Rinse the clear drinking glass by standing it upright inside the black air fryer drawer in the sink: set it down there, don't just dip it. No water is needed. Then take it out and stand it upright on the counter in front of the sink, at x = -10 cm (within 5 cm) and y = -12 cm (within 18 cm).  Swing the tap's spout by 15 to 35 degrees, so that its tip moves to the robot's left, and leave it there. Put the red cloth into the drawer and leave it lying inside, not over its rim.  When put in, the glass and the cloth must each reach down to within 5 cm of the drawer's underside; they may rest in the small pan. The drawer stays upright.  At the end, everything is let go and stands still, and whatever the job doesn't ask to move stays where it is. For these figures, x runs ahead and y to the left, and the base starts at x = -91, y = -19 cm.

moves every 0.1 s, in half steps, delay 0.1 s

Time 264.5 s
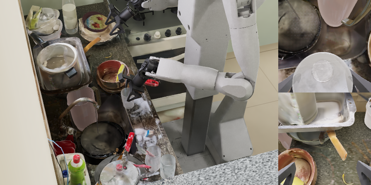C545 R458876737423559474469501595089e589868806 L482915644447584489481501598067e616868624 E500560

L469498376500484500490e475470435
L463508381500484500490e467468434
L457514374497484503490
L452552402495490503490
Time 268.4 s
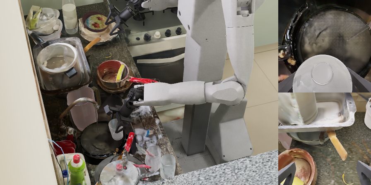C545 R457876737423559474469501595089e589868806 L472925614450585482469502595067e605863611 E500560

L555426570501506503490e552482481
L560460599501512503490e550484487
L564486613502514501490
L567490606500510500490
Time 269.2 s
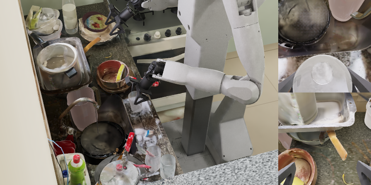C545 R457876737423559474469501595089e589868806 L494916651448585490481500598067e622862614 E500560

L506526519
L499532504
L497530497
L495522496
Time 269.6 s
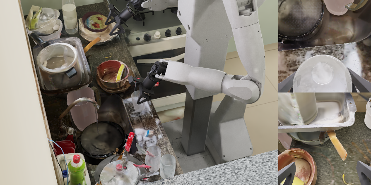C545 R457876737423559474469501595089e589868806 L496923653448585489482501598067e623863616 E500560

L494506498501500503525
L496500499500500500525e503502511
L500500500500500500518e505502512
hold
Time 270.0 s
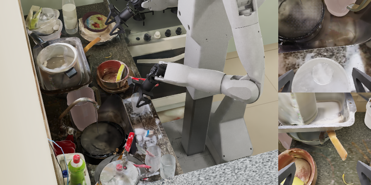C545 R457876737423559474469501595089e589868806 L494923652446583489481501598089e623864617 E500560

hold
hold
hold
hold
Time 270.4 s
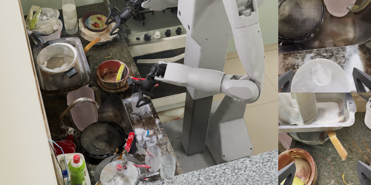C545 R457876737423559474469501595089e589868806 L495923653446584490482500598089e623864618 E500560

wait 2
L500496500
L501496498
L499496497
L498496499
L500496500
L500496500
L498496499
L498496499
L500496500
hold
L502466501
L504434501
L500418494500500500475
L495422482499500502475
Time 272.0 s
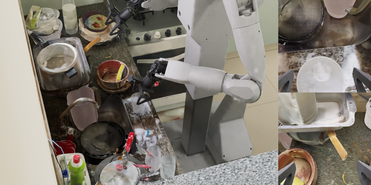C545 R457876737423559474469501595089e589868806 L494914653446583490482500598078e624863617 E500560

L477454440499496504487
L463482408499492504500
L454498384497490503500
L444496375496490505500
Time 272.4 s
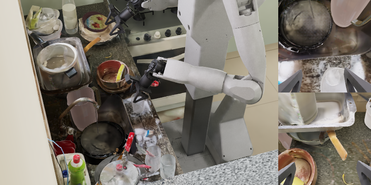C545 R457876737423559474469501595089e589868806 L489909637445582486477501597063e622861612 E500560

L443496376498492506500
L445496377498492506500
L433500383496490505500
L422502391496490505500e433480466
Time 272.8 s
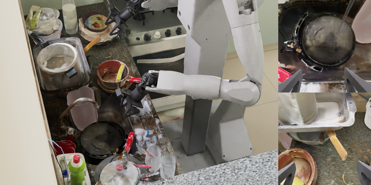C545 R457876737423559474469501595089e589868806 L478910613443580482472501596063e614857604 E500560

L402506407498494506500e413484472
L388508424
L377512433
L367516442499498504500
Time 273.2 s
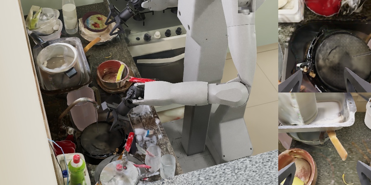C545 R457876737423559474469501595089e589868806 L459913597441579480469501595063e598855601 E500560

L359518454e362488518
L352518452e352480523
L355516449499500504500e350474527
L355514447e348468535
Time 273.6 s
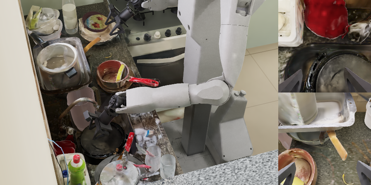C545 R457876737423559474469501595089e589868806 L440919590441578481469500595063e578854604 E500560

L379508458499498504500e369468533
L402502470e393470530
L442494485e437480519
L475488498
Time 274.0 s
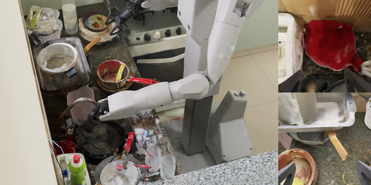C545 R457876737423559474469501595089e589868806 L422921584440577480468500595063e561851608 E500560

L496494507
L506504500
L504502499
hold
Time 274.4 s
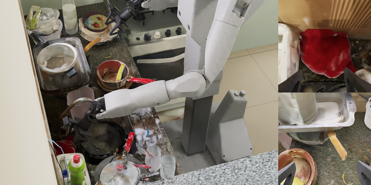C545 R457876737423559474469501595089e589868806 L421920585439577480469499595063e558850609 E500560

hold
L500496500
L500496500
L500496500
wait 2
L500496500
hold
L485516495
L471536491
L467540485
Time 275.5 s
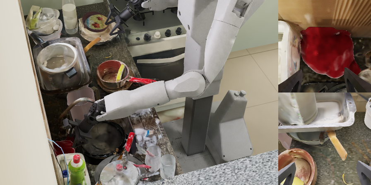C545 R457876737423559474469501595089e589868806 L421926581440577479468501595063e555849611 E500560

L460528502
L465516503
L476512503
L485514501
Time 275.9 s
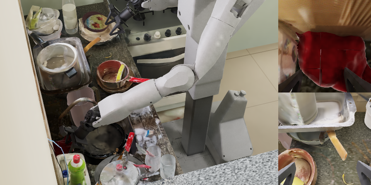C545 R457876737423559474469501595089e589868806 L416931582440577480468499595063e546847616 E500560

L489520501
L489522496
L491524491492498504500
L494520485492498504460
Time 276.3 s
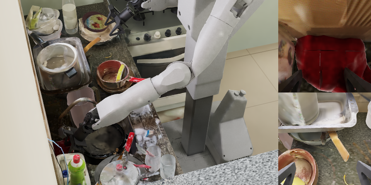C545 R457876735424559473468501595089e588867806 L415934582439577483469496595064e543845619 E500560

L498516480493496502460 B501499495
L504512470490494499460 B501499492
L500500500500500500470 B500500500
L500500500500500500483 B500500500
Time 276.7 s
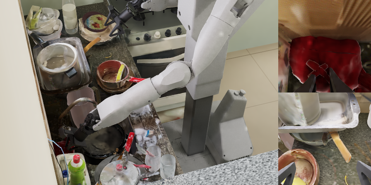C545 R457876735424559473468501595089e587867806 L415931583438577486471494596017e543845619 E500560

L498510493499500502485
L495502503499500502486
L496498501497498501486
L496498499
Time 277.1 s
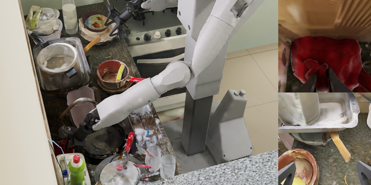C545 R457876735424559473468501595089e588867806 L415933583437577487471493595016e543845619 E500560

L497498497
L499498496
hold
hold
L499490491493498502540
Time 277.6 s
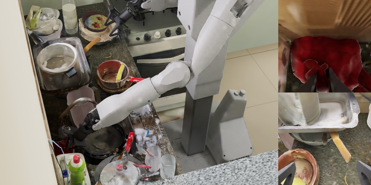C545 R457876735424559473468501595089e588867806 L415933583438577487471493595016e543845619 E500560

L501484485489496501540
L501482484489496501540
L499482489491498501521
L499488497496498501507
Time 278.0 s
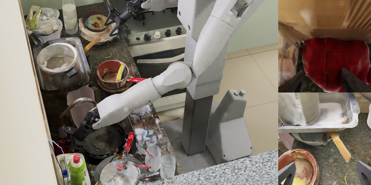C545 R457876735424559473468501595089e588867806 L416931579439576479468500595061e544846618 E500560

L497494501
L498496506
L498496506
L498498506
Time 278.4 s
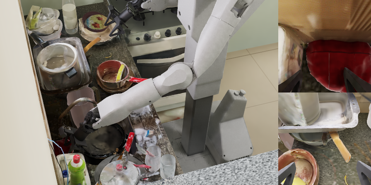C545 R457876735424559473468501595089e588867806 L416931579439576478468501595062e545846617 E500560

L497498503
L499498504
L499496504
L499496502
hold
L499490508500508500500
L499480516501516498500
L497482516501520498500
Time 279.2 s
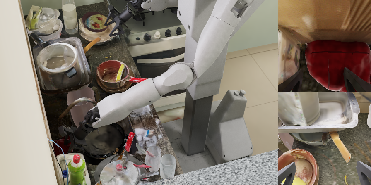C545 R457876735424559473468501595089e588867806 L414929583438576483473500596062e546846617 E500560

L497490508500518500500
L502498494498508499500
L502496488
L501494492
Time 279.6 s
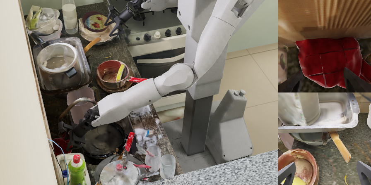C545 R457876735424559473468501595089e588867806 L414929586437577488481499598062e546845615 E500560

L501494492
L501496492
L501496492
L499494496
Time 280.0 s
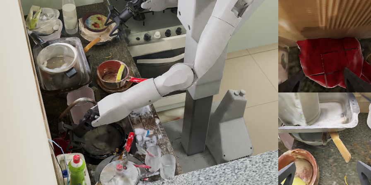C545 R457876735424559473468501595089e588867806 L414929586437577488481499598062e546845615 E500560

L501496496
hold
hold
hold
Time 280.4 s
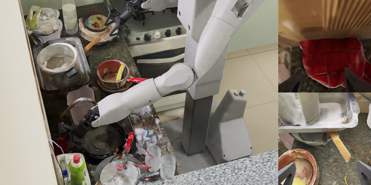C545 R457876735424559473468501595089e588867806 L414929584437577488480500598062e546845615 E500560

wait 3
L499508497500500500496
L498518493
L499520491
L494516498
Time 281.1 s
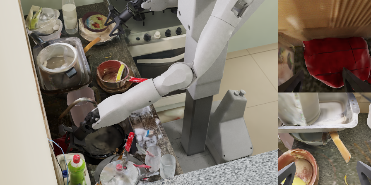C545 R457876735424559473468501595089e588867806 L414931582436576487480500598059e545844616 E500560

L497510503
L495508502
L495512502
L496512501
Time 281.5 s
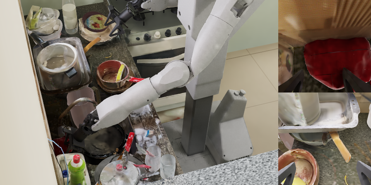C545 R457876734424559473467501595089e587867806 L414933582437577490481498598059e542843618 E500560

L494514500
L494516498495498502500
L495516496495498502500
L496514492495496502500
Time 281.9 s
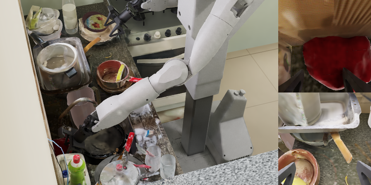C545 R457876733424559472467501594089e587867806 L414933582437577490481497598059e540842619 E500560

L500512489494496500500 B500500495
L503512486494496500500 B500500492
L504512482492496499500 B500500491
L508512479492494499500 B500500488
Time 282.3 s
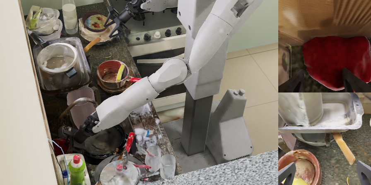C545 R457876732424559471465501594089e585867807 L414934582436576491481496598059e540842620 E500560

L513512477492494499500 B500500486
L516512474492494499500 B500500483
L519512473493494497500 B500500480
L520512469493494495500 B500500480
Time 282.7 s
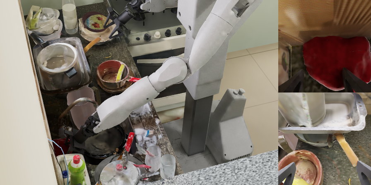C545 R457876731425559471465501594089e585867806 L414934582435576491481495598059e540842621 E500560

L516512474493494497500 B500500484
L511512476492492499500 B500500488
L506512483492494499500 B500500490
L509512482492494499500 B500500488
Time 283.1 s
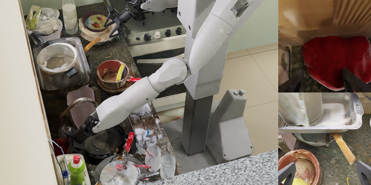C545 R457876731424559471465501594089e586867807 L414934582436576491481496598059e540842620 E500560

L514510475492494499500 B500500485
L515512478493494497500 B500500481
L520512471493494497500 B500500478
L520512471493494497500 B500500483
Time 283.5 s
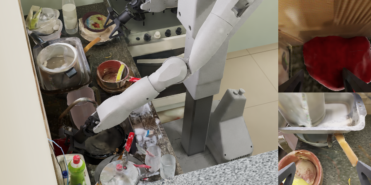C545 R457876732424559471465501594089e585867806 L414934582436576491481496598059e540842621 E500560

L512512479492494499500 B500500488
L502512488494494500500 B500500493
L501512492494496500500 B500500494
L505512487494496500500 B500500491
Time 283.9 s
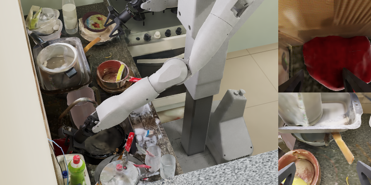C545 R457876732424559471466501594089e586867807 L414934582436576491481496598059e540842620 E500560

L510510478492494499500 B500500486
L515510478493494497500 B500500482
L519512473493494495500 B500500480
L516512474494494498500 B500500484
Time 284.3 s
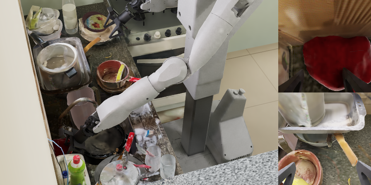C545 R457876732424559471466501594089e585867806 L414934582437577491481496598059e540842621 E500560

L511512476494494500500 B500500489
L502512488493496502500 B500500493
L501512490494496500500 B500500493
L505510487494494500500 B500500491
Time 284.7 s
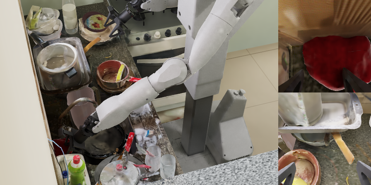C545 R457876732424559471466501594089e586867807 L414934582436576491481496598059e540842620 E500560

L509510480492494499500 B500500487
L513512477492494499500 B500500483
L516512474494494498500 B500500482
L516510476493494497500 B500500484
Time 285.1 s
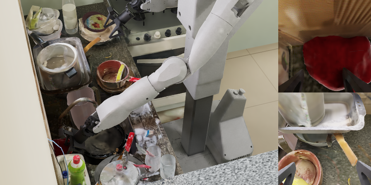C545 R457876731424559471465501594089e585867807 L414934582436576491481496598059e539842621 E500560

L512510479492494499500 B500500487
L509510482492494499500 B500500489
L509510482492494499500 B500500488
L513510477492494499500 B500500486
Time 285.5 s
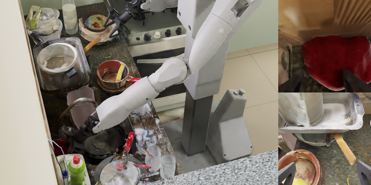C545 R457876731424559471465501594089e586867807 L414934582436576490481496598059e539842620 E500560

L514510475493494497500 B500500485
L513510477493494497500 B500500486
L512510479492494499500 B500500487
L513510477492494499500 B500500486
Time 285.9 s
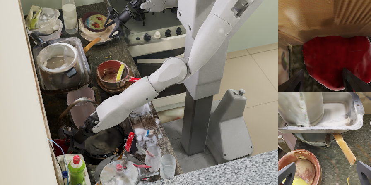C545 R457876732424559471465501594089e586867807 L414934582436576491481496598059e540842620 E500560

L517508472494494500460 B500500486
L520506469496494500460 B500500486
L524506464496492500460 B500500487
L541518458496492499475e533512480 B500500487
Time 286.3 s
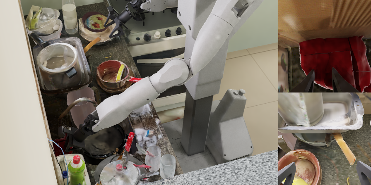C545 R457876732424559472466501594089e586867807 L415932579435575490481497598013e542842618 E500560

L531512479499496497489 B500500489
L520510503501500496489 B500500493
L513510500501500496490
L509510505
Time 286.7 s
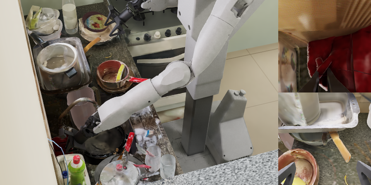C545 R457876735424559473468501595089e588867806 L415932579435575488480499598012e543844617 E500560

L509508505
L509508505
L508508503
L508506503
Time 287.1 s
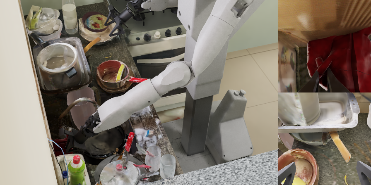C545 R457876735424559473468501595089e588867806 L415932579435575488481499598012e543844616 E500560

L506506502
L506504502
L504502501
hold
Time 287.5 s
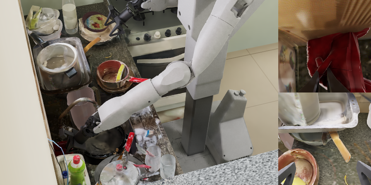C545 R457876735424559473468501595089e588867806 L415933579435575488481498598012e544844616 E500560

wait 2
L502488501500498500490
L504478501
L504470501498498499490
L499462497
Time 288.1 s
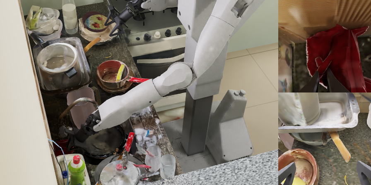C545 R457876735424559473468501595089e588867806 L417932583438577489481499598012e546845615 E500560

L494456492497496503490
L491452489498496506490
L484458490499498508490
L481466493499500508490
